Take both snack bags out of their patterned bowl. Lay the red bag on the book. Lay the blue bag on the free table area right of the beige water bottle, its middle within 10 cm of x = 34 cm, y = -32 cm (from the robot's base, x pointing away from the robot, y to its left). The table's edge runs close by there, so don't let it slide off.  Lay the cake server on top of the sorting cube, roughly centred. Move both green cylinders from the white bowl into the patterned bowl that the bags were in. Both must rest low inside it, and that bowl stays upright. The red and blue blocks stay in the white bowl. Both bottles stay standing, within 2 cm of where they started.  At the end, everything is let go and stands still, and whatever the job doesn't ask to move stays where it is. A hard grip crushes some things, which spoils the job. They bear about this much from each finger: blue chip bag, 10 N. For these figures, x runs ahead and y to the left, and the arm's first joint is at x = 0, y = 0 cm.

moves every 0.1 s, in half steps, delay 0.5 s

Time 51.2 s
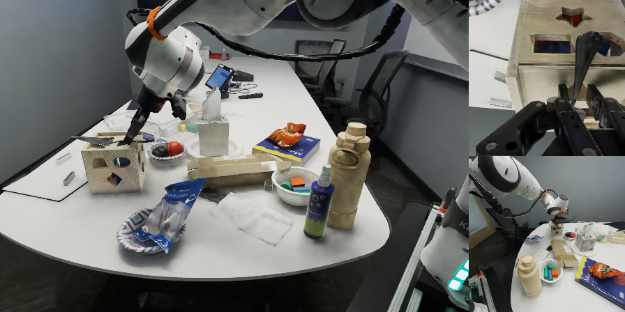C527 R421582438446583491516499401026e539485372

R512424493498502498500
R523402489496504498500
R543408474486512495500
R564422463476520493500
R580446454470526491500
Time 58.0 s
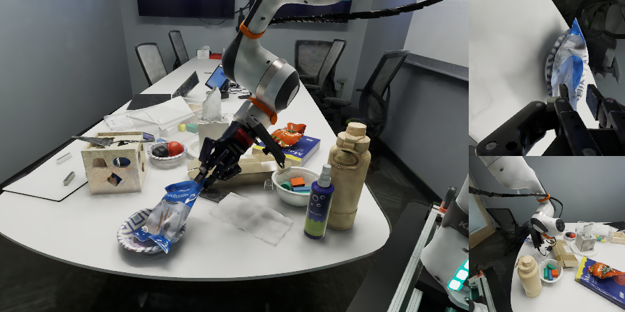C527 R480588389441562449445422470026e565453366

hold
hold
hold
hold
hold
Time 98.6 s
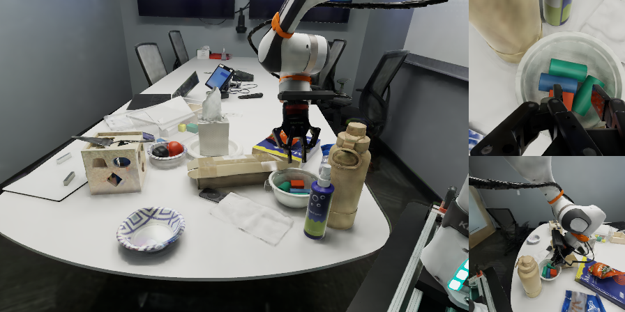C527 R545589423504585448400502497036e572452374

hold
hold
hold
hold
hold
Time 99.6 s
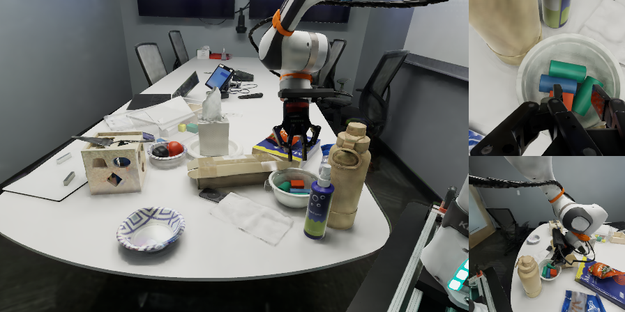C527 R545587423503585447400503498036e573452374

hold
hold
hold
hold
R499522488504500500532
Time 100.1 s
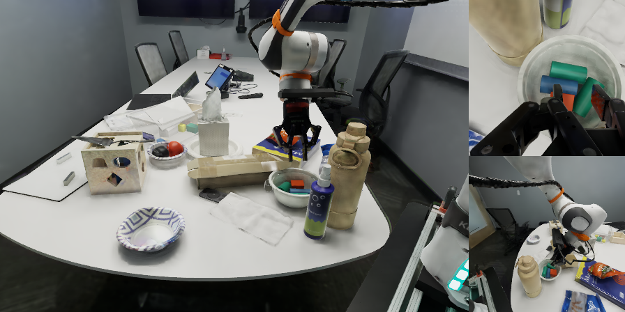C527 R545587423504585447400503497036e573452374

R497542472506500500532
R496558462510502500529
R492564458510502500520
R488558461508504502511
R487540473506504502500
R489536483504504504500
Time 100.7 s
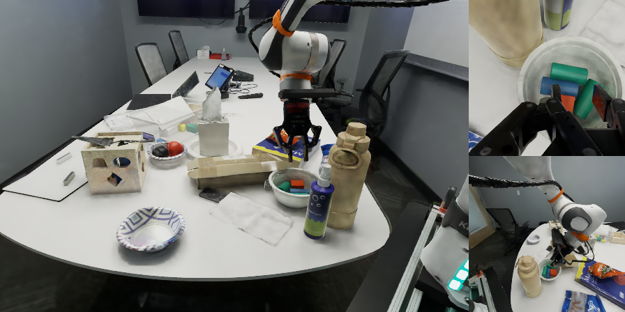C527 R546588422504585447400504497044e573451373

R488532489504504504500
R488534491502504504500
R490534494
R490534494
R490536496
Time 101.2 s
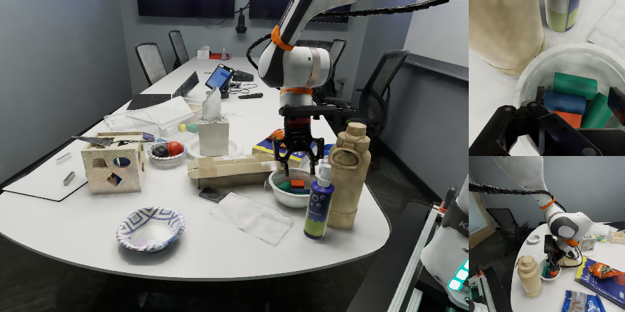C527 R546597415506587450400505497068e571451371

R492538498
R492536498
R492532502
R492526504
R492522506
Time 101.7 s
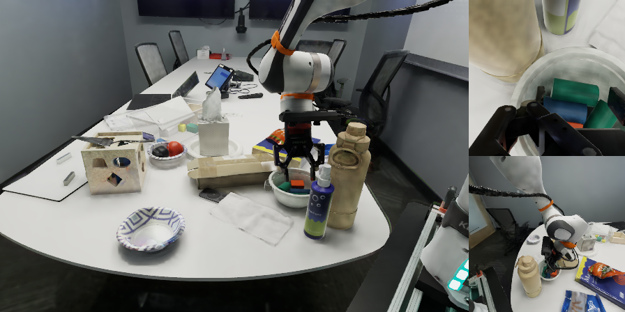C527 R546599412506587451400505498068e570452371

R492520508
R492520508
R492520508
R494518506
R496514504
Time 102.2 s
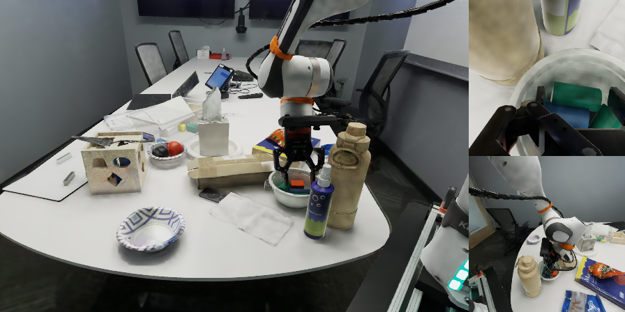C527 R546602411506587451400506499068e569453372

R498508504
R498502506
R498498506
R498496506
R498496502
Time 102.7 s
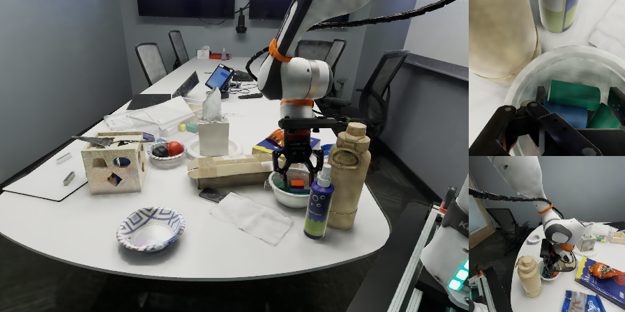C527 R545604411504587451400504498068e568453372

hold
R500496496
R500498496
R500498496
R500496496
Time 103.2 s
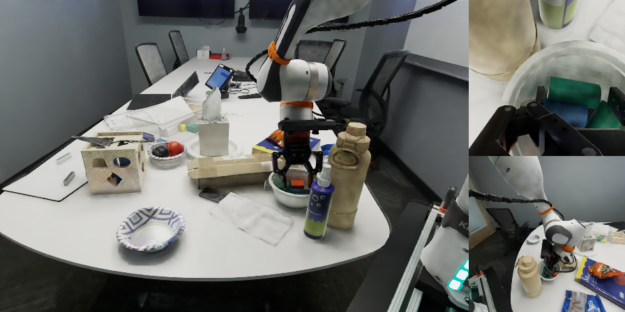C527 R545605412504587452400504498068e567454373

R500496498
R500496498
R500496498
R500496498
R500504494
R500512490
R501516488
R501522486
R505524486
R505526488
R506528490
R504526492
R506524496
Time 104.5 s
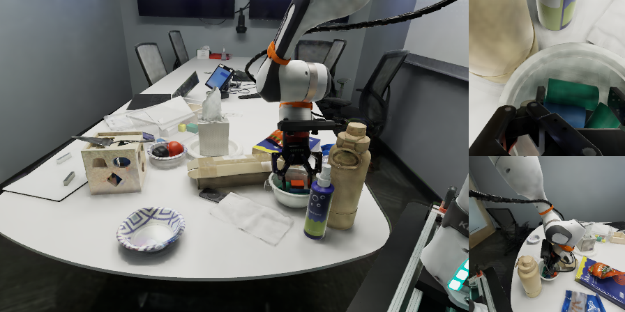C527 R544605411504587451400504498068e567454373

R506520500
R504516502
R504514502
R504514502
R504512502
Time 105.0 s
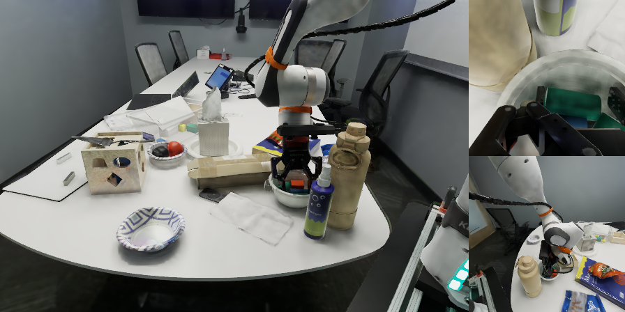C527 R544607408504586449400504498068e566456373

R504508500
R502504500
hold
hold
hold
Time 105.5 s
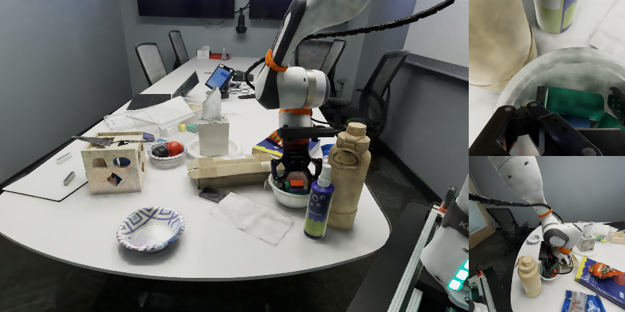C527 R544609408504587450400504498068e565456373

R500498502500502500460
R500498502500502500460
R500498500500502500460
R500498500500500500460
R500498500500500500460
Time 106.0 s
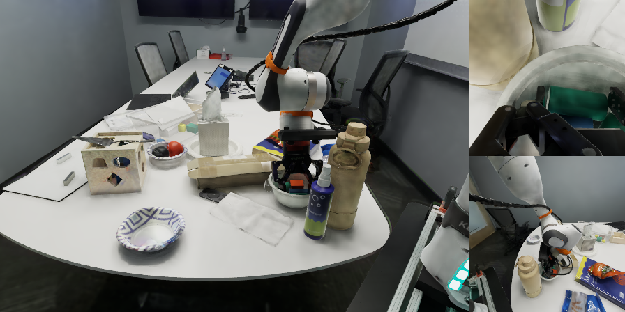C527 R545610408504587451400504498068e565456373

R500498500500500500460
hold
hold
hold
hold
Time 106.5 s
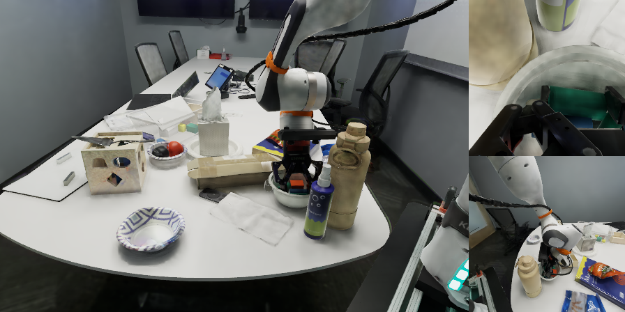C527 R545610408504587451400504499060e565456373

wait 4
R500486500
R500474500
R500456500
R500440500
R500424498
R496410494
R486408493
R478408493
R470412495
R466416498496500494490
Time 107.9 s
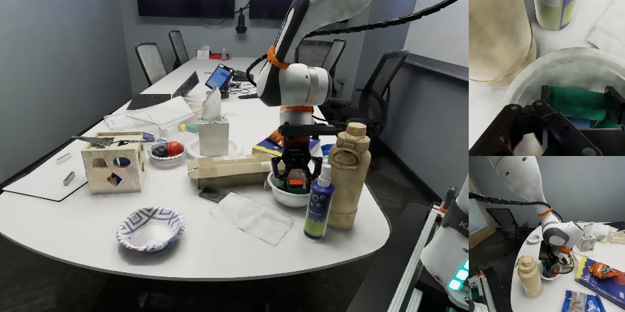C527 R544606410503588452400502499060e567454372

R476440499496500494490
R488462497498500492490
R500482496498500492490
R506492494496498490490
R506494494496498492490
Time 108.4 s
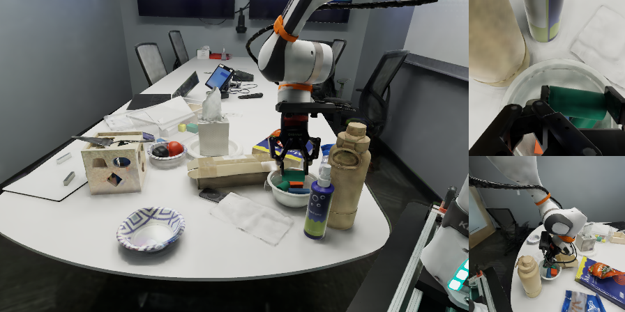C527 R540592411501588452400501499060e576448368

R506494494496498492490
R504496498498500492490
hold
hold
hold
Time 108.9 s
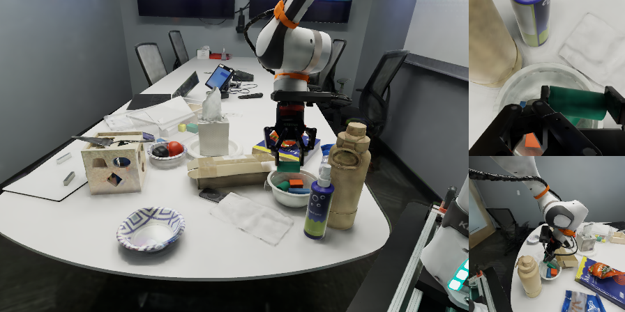C527 R537586411500588452400500499060e578446366

R502504502
R502504502
hold
hold
hold
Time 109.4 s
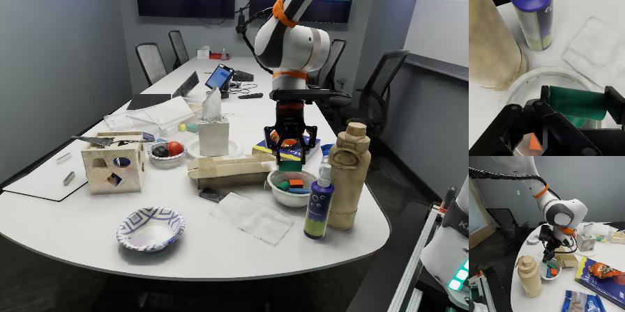C527 R538585411504587451400504499060e578446366

hold
hold
R474500489504498502490
R451500480508498502490
R425500469512500503490
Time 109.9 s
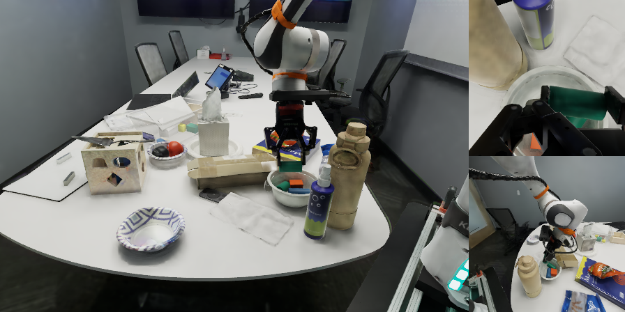C527 R538586411504587451400504499060e577446366

R408502462516500503490
R400502459518502505490
R400500459518504507490
R402498461518504509490
R404496462518506509490
R406496462516506509490
R404496462516506509490
R404498462516506509490
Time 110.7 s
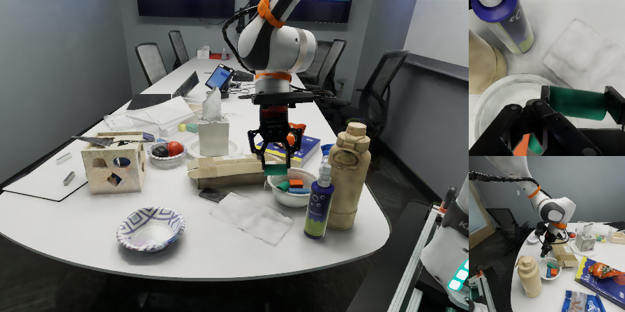C527 R526586405507590457400506497060e575447363

R404500464516506507490
R404504464516504507490
R403506466518504507490
R403510468518504505490
R403510470518502505490
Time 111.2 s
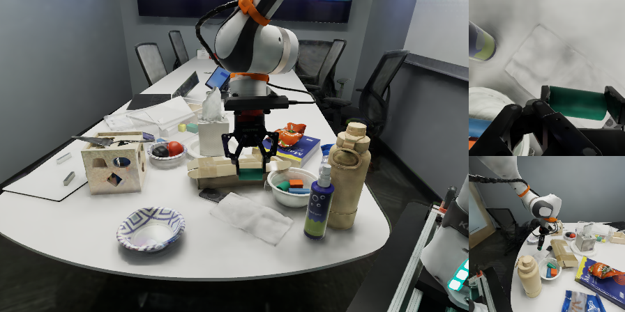C527 R509586398506594466400505497060e572447358

R405510472518502503490
R405510474518502503490
R405510474518502503490
R403510474518502505490
R403514474520502505490
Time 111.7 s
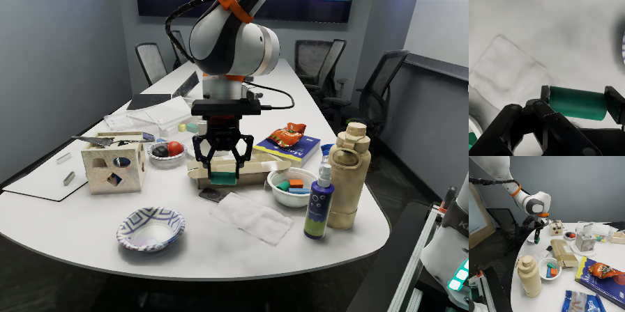C527 R492585390503597474400502498060e568448354

R401516473520502505490
R405530474520502505490
R407542476518502505490
R417564480518500505490
R427578485518500503490
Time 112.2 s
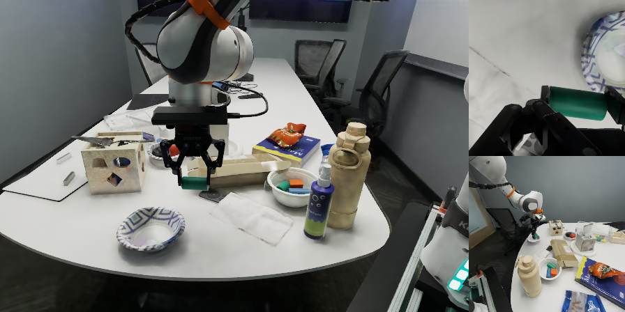C527 R476585383502599483400502498060e561452350

R442586491516500503490
R454584496512502505490
R464574500508502504490
R474550505504502504490
R478538505502502506490
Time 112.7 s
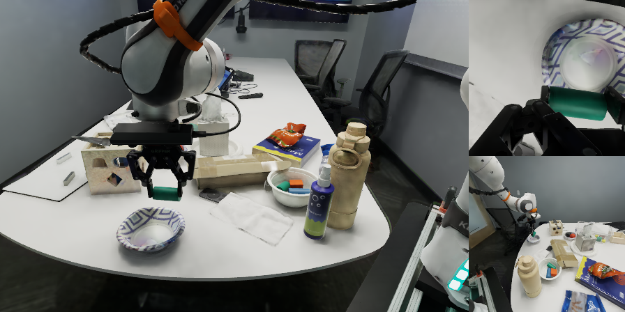C527 R462589377501600493400501498060e553458345

R480530503500502506490
R484528501500502506490
R486528499498502506490
R486528499498504508490
R486528499498504508490
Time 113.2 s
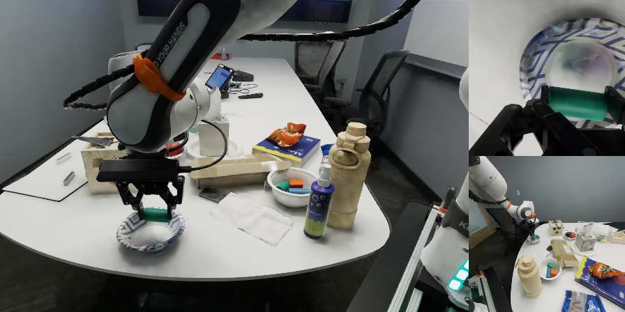C527 R457603375503600500400503498060e544467342

R486528499496504508490
R486526499496504508490
R486520499496504508490
R486514499496504506490
R486508497496502506490
